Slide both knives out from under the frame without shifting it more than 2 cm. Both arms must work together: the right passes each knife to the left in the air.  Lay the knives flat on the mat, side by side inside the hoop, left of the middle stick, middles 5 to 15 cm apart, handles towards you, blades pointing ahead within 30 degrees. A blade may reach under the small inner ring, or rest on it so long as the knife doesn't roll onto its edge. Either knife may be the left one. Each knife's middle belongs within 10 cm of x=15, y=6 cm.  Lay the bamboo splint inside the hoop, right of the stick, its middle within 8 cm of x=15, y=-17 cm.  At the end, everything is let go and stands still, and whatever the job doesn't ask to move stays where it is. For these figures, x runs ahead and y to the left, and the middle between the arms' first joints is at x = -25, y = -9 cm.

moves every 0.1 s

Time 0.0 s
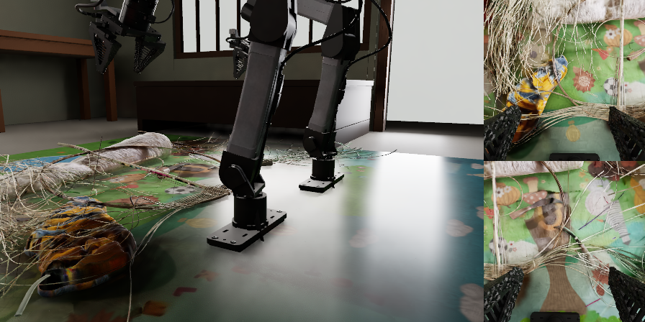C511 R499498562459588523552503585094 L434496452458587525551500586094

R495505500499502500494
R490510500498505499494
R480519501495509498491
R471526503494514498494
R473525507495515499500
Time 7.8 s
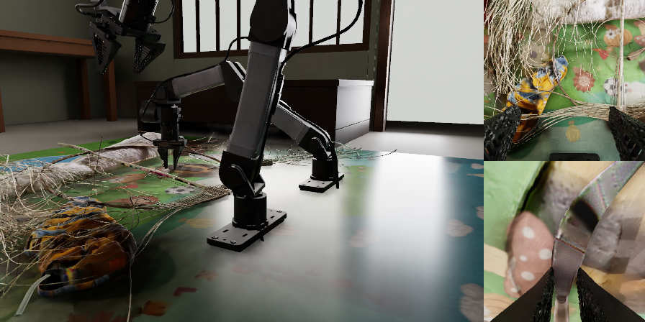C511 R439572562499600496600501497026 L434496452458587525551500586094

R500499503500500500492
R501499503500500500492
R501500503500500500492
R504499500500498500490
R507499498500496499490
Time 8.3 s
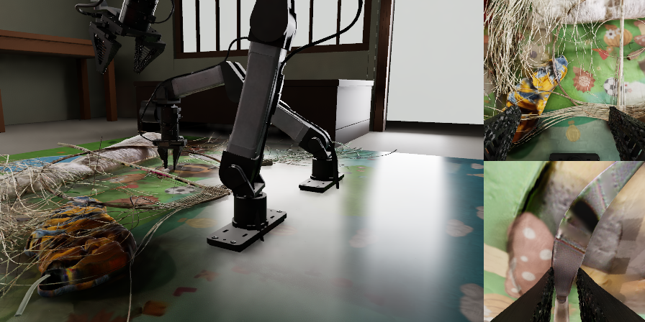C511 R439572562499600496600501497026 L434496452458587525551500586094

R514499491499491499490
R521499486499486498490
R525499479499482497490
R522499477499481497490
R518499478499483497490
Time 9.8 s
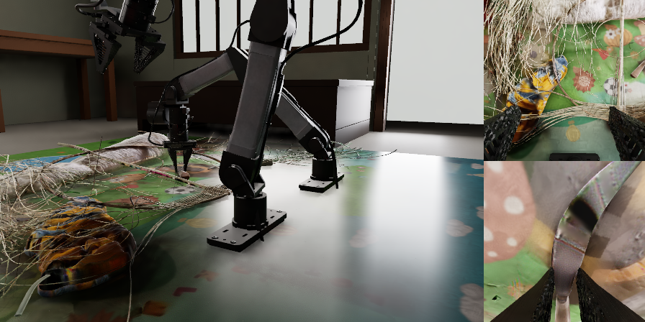C511 R449572554502600496596499527026 L434496452458587525551500586094

R507498483499494499490
R507498484499494498490
R506498484499494498490
R505498486499495498490
R504498491499497499490
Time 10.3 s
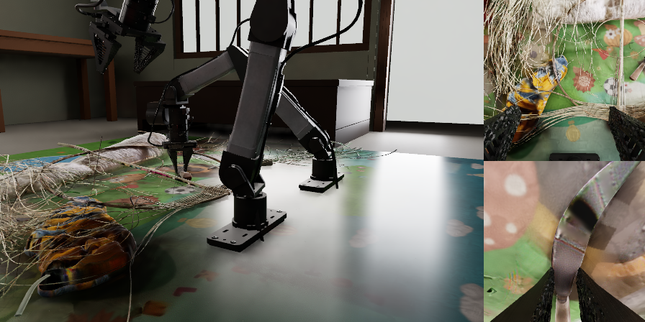C511 R449572551503600496595499531026 L434496452458587525551500586094

R504498494
R505498495
R504498496
R503498497
R503498497
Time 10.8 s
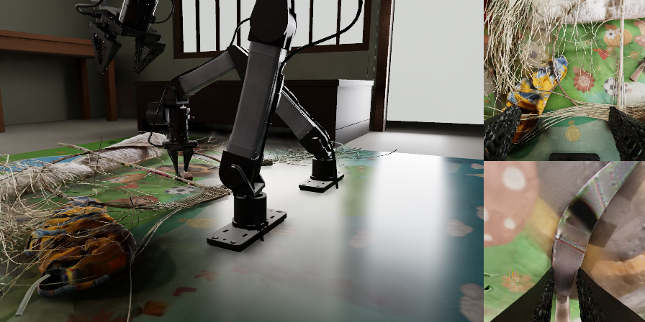C511 R450572551503600496595499532026 L434496452458587525551500586094

R502498497
R502498497
R502498498
R502498498
R501498499
R501498499
R501498500
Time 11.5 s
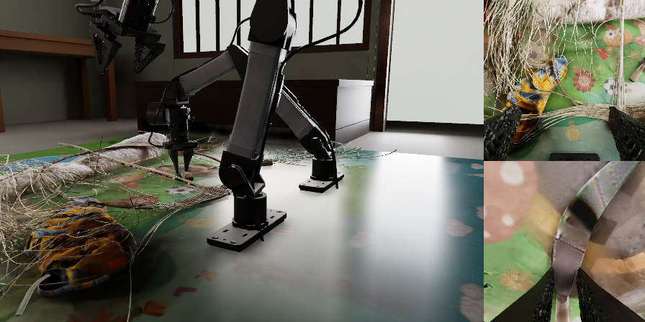C511 R450572550503600495595499533026 L434496452458587525551500586094

R500497501500500500514
R498496502500500500511
R500496497500500500507
R499495494
R499496491500501502500
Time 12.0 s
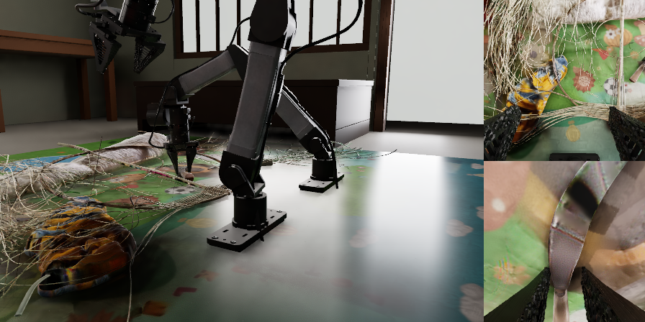C511 R452571547506600493594497534036 L434496452458587525551500586094

R500496489499501501500
R498496491
R498496494499502502500
R499496495499503502500
R498496496498503502500
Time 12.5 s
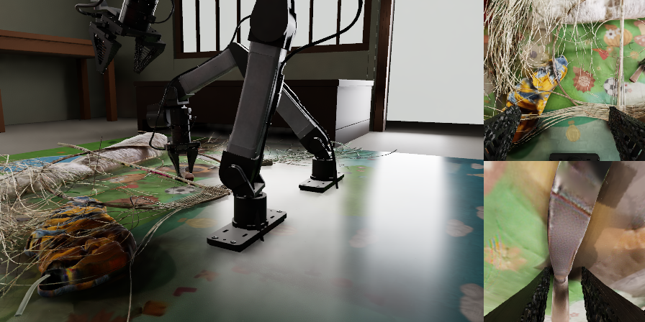C511 R454571542507599489593497535036 L434496452458587525551500586094

R498497496498503501500
R497497495498502501500
R497497497
R496497501500503501500
R496497505501503502500
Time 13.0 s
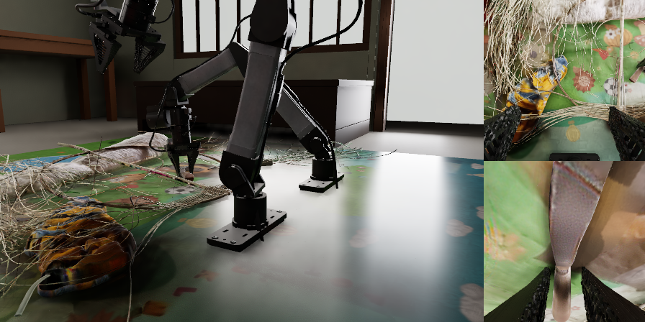C511 R455571539508599486593497536036 L434496452458587525551500586094

R496497506501503502500
R495497507502503502500
R495497507502503502500
R495497507502503502500
R495497507502503502500
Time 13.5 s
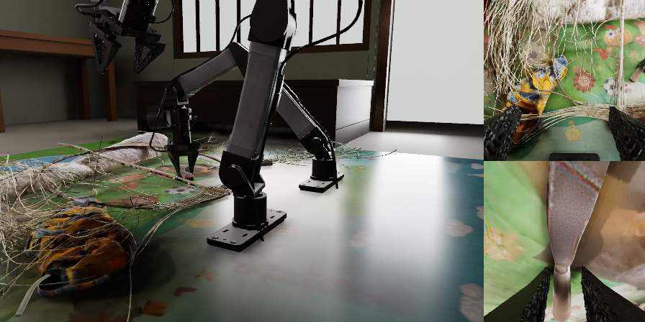C511 R455571539509599485594497535036 L434496452458587525551500586094

R494497505502502502500
R494497505502501503500
R494497504501500503500
R494497504501500503500
R494497504
R494497504
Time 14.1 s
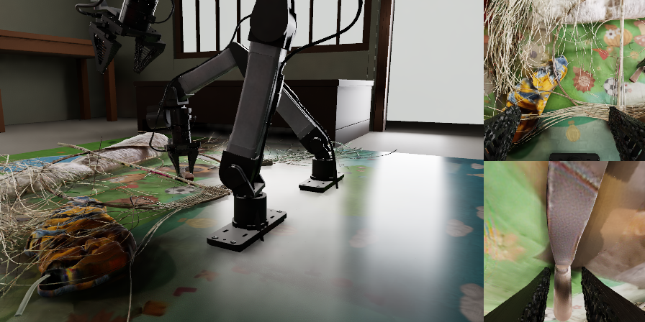C511 R454571539508599485594497534036 L434496452458587525551500586094

R495498504
R497498503
R498499502
hold
hold
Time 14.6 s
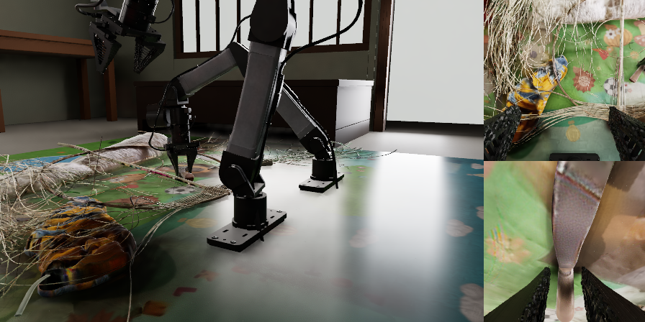C511 R453571539506599486594499533036 L434496452458587525551500586094

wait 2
R500499500501499500464
R500499500501500500464
R500499500501500500485
R500499500501500500485
R500499500501499500485
R501495500 L503504504501502501493
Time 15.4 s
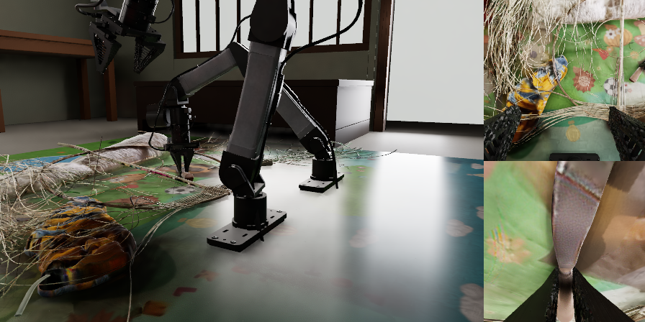C511 R453571540506599486594499533016 L434497452459587525551500586093

R501491500 L506509509502504502493
R501480500502501500490 L511517518505509504489
R501470499504501501490 L515519526508513508493
R504471499504501500490 L512511526509513509500
R508467498505503499490 L511508530510514511493
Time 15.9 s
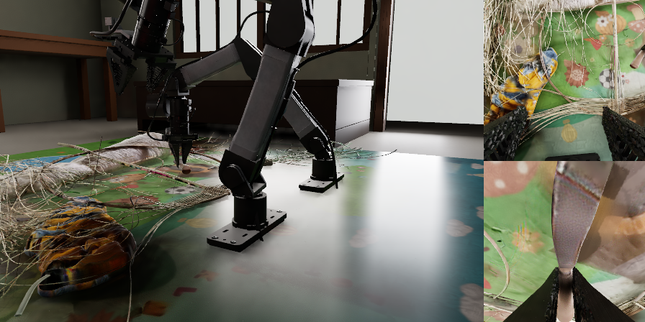C511 R451563541501599490594503533016 L440507457462587531559497581080

R509467495506504497490 L509510534511515512493
R510469494506504497490 L511514535511516511500
R510468486507503497490 L512514536512516511493
R513469480508503497490 L510512537513517512493
R513472478508502497490 L510511536513516512500
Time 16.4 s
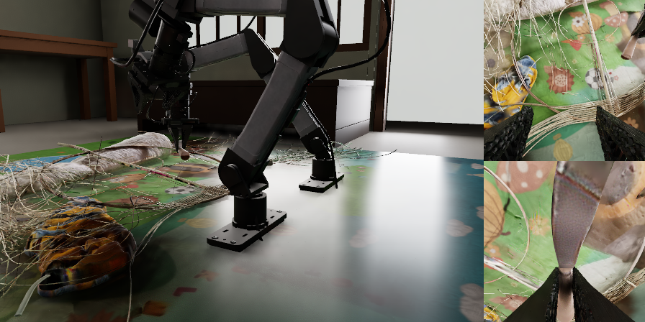C511 R451551538498600498595503531016 L447518467464582544572495569068

R513475471509502498490 L511511537513516512493
R514479467509502498490 L511510538514517512493
R514483466509502498490 L511509537514516512500
R516489466508502496490 L511510538514516512492
R517496469507503495490 L513509539515517512493
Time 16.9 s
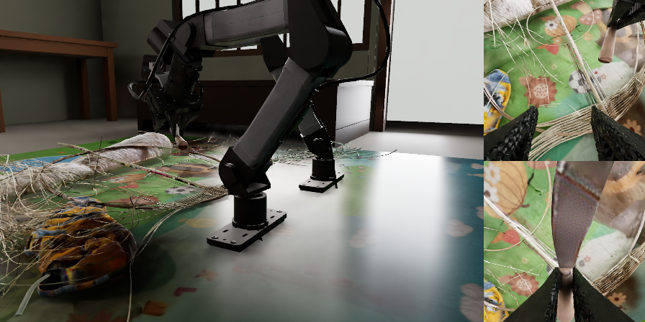C511 R452541525492599506594505533016 L453528476467576556583495556058

R517501474506504494490 L512508537515516512500
R515504482505504494490 L510504534514515511500
R514505490504503494490 L508499531513513511500
R513505496504503495490 L506495528513512510500
R512505498503503495490 L505494524512510509500
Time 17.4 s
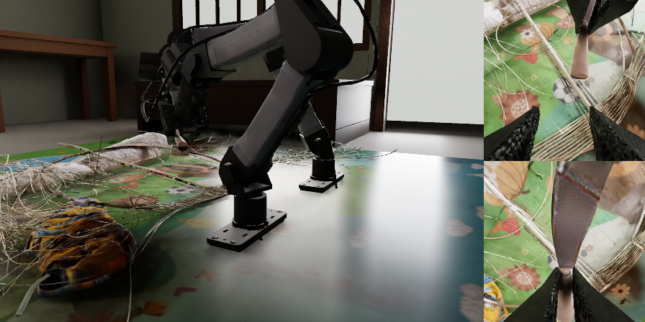C511 R453540517493599510595503532016 L459537486472568568591496541055

R511505497503502495490 L505494521511509508500
R511505497503501495490 L505493519509508507500
R511505498503501495490 L505493517508507506500
R511505499503501495490 L504494515508507505500
R511505499502501495490 L504497514507507505500
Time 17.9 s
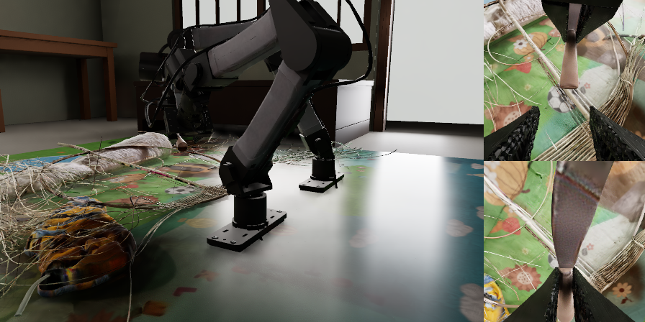C511 R453540516493599511595503531016 L460538490473563573593498536055

R511505500502501495490 L505499513506507504500
R511505500502501495490 L505498513506506504500
R510505500502500495490 L504496511505505503500
R508505500502500496490 L503494509505505503500
R506504500501500497490 L502494508505504503500
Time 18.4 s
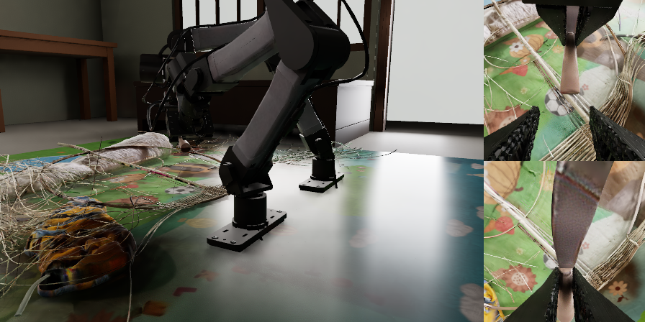C511 R455540516497599512595499531016 L461539492475562574594499533055

R503503500 L502494508504504503500
R501502500 L502495507504504502500
L503496506503503502500
L502497504502502501500
L501499502
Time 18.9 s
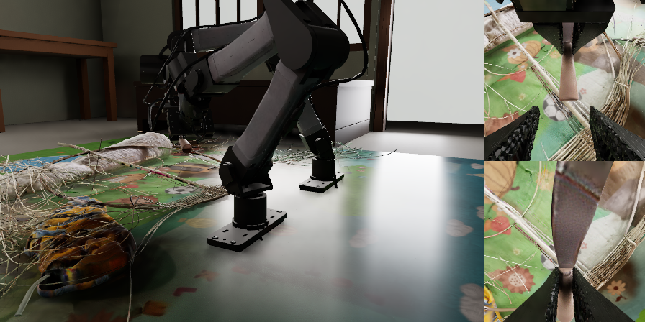C511 R456541516498599513595498531016 L462538493476559577595500530055

hold
hold
hold
hold
L500503503501499500500
L500505508501498500500
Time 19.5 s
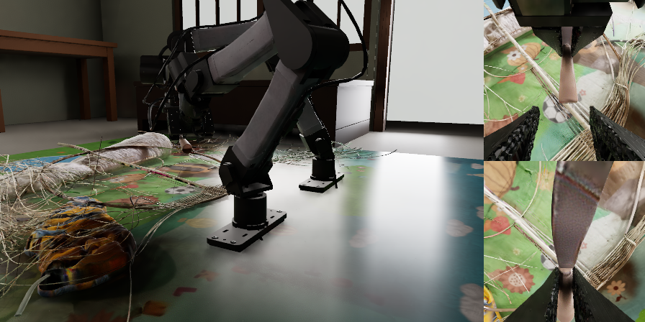C511 R456541516498599513595498531016 L462538494476558578596500529055

L499509515502496501500
L495509517503493501500
L491507516504490502500
L488501511504490502500
L487498510504490502490
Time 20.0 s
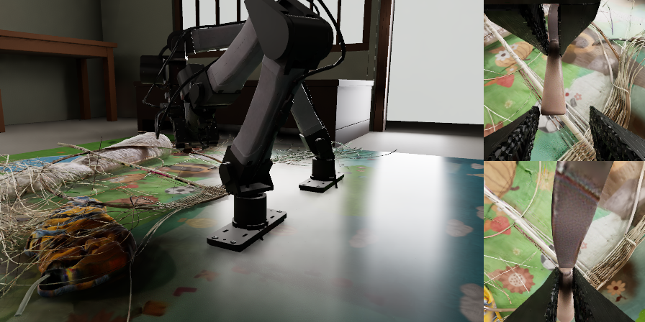C511 R456541516498599513595498531016 L464543500476558578596499529055

L487498509504491502490
L489501508503492501495
L490502507502493501500
L490501507502493501500
L490501506502494501500
